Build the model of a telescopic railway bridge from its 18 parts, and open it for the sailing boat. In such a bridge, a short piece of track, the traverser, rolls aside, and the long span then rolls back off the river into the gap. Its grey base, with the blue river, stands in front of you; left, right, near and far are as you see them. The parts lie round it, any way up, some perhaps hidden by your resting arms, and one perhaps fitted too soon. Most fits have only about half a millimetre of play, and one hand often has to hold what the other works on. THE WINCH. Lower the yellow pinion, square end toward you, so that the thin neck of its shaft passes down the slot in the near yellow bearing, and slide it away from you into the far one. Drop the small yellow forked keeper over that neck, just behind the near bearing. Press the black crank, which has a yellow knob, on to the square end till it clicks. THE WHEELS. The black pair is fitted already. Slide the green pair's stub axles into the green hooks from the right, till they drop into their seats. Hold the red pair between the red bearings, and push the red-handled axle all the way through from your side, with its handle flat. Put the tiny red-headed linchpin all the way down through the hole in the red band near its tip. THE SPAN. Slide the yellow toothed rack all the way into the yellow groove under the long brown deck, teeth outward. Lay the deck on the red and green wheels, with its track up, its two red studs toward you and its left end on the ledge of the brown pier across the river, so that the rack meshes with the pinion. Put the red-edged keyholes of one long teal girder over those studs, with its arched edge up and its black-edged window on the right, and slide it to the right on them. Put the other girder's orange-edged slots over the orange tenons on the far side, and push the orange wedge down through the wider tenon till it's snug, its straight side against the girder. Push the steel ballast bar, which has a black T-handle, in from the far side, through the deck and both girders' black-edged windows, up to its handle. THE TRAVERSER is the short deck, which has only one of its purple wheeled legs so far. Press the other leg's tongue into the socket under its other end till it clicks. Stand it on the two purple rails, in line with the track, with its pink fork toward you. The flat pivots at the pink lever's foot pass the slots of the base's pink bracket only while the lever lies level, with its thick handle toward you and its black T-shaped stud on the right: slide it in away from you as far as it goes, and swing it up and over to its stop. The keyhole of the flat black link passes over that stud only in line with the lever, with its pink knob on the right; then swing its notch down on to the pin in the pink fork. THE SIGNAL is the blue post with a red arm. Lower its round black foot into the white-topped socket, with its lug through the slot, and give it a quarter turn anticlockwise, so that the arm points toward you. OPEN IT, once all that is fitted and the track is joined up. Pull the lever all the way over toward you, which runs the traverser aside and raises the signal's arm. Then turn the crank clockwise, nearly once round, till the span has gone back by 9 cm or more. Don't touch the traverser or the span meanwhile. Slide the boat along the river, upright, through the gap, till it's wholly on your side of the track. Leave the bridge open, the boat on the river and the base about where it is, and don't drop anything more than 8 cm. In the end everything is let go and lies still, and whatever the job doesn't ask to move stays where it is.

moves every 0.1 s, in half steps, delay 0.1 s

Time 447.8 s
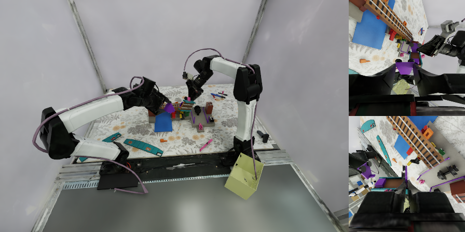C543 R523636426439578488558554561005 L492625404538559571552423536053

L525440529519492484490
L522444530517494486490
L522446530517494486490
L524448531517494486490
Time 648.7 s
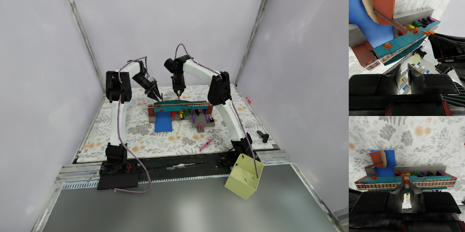C543 R509642455501588547600495508012 L480642440570571491572432515021

R483498498499500510490
R484498497501500508490
R487498497499500507490
R490498497
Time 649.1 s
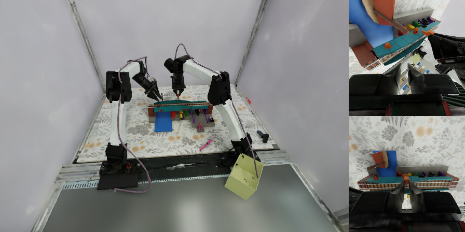C543 R508642455499588547600498507012 L480642440570571491572432515021

R494498498
R497498497
hold
hold
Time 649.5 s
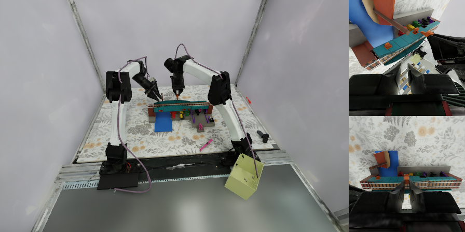C543 R507642455497588547600500507012 L480642440570571491572432514021

hold
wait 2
R500504497
R500506497
R500510494500498500490
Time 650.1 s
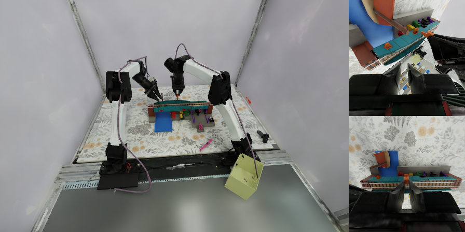C543 R507642455497588547600500507012 L480642440570571491572432514021

R498510493
R497508495
R493500499505500504490
R493500499505500504490
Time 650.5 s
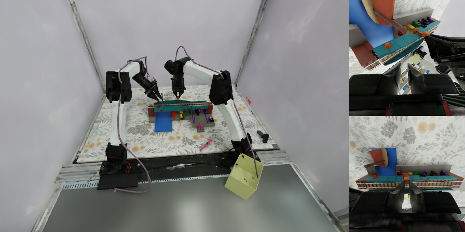C543 R508645453498589546600499508012 L480642440570571491572432514021

R494502500
R496500502
R496498505
R497498503
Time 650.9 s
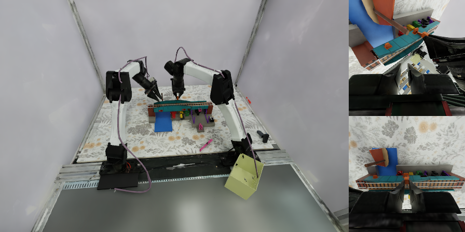C543 R507645453497589546600499508012 L480642440570571491572432514021

R497496503
hold
R499496502
hold
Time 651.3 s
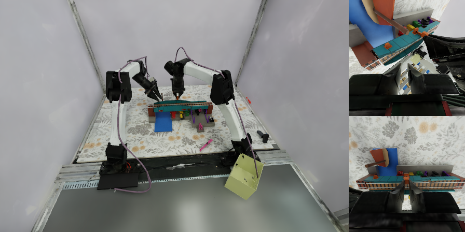C543 R507645453496588547600500508012 L480642440570571491572432514021

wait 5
R500502500
R500504500
R500504500
R500506500
R503506500
R503506500
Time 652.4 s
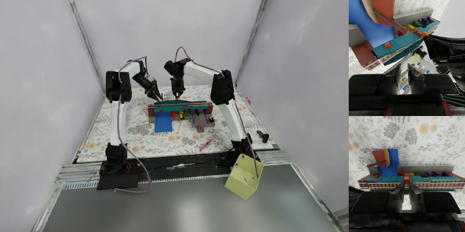C543 R506645453496588547600501508012 L480642440570571491572432514021

R503506500
R503504500
R503504500
R503504500
R503504500
hold
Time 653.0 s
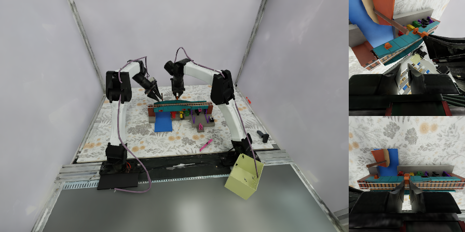C543 R507645453496588547600500508012 L480642440570571491572432514021

R503504500
R503506500
R502506501
hold
R500496503
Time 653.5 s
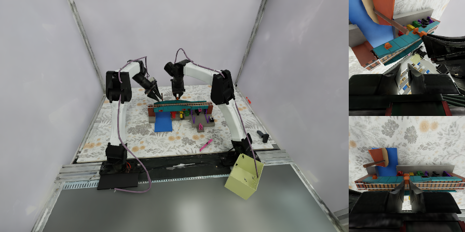C543 R507647452497588546600500508012 L480642440570571491572432514021

R499496502
R500496503
R502496501
R500496500
R500496500
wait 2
R502504501
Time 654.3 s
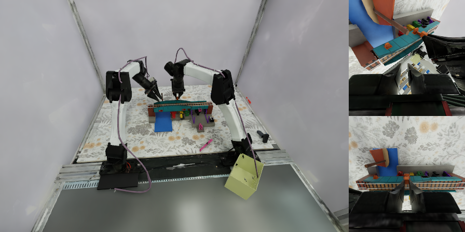C543 R507646453496588547600500508012 L480642440570571491572432514021

R500506503
R502506501
R502504501
hold
hold
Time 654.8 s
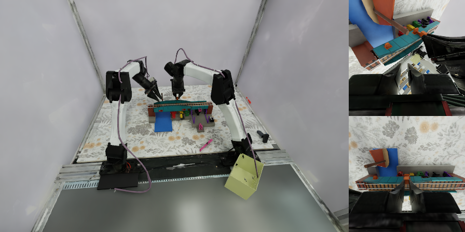C543 R507647453496588547600500508012 L480642440570571491572432514021

R500504500
R500506500
R500506500
R500504500
hold
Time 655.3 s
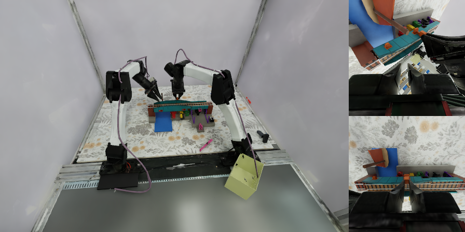C543 R507647453496588547600500508012 L480642440570571491572432514021

hold
R500502500
R500504500
R500504500
hold
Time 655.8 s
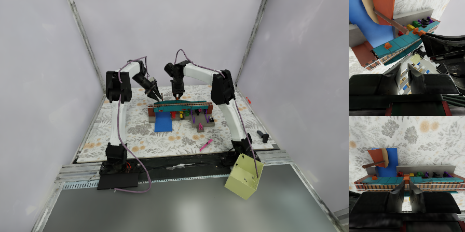C543 R507648453496588547600500508012 L480642440570571491572432514021

hold
hold
R500500500502500501517
R500500500502500501517
R500500500500500500516
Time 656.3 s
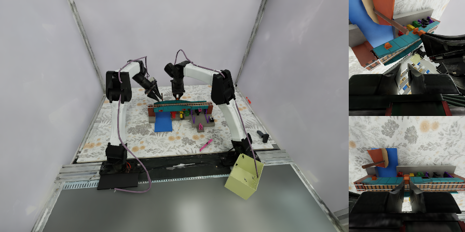C543 R507648452496588547600500508026 L480642440570571491572432514021

hold
hold
hold
hold
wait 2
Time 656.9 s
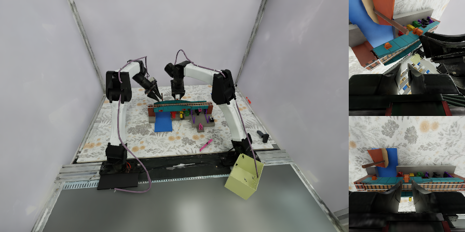C543 R507648453496588548600501508028 L480642440570571491572432514021

R500504500
R501508498
R503510497
R503512497
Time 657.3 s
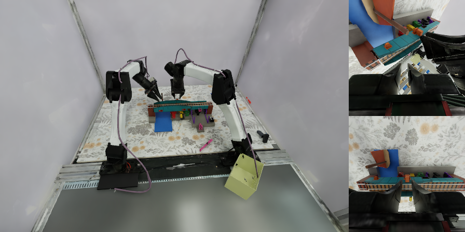C543 R507647453495587548600501508028 L480642440570571491572432514021

R503512497
R501510498
R500510500
R500510500
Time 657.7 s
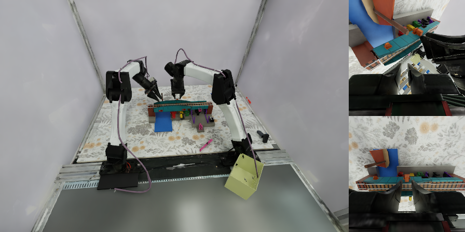C543 R507647453496588548600501508028 L480642440570571491572432514021

R500508500
hold
hold
hold
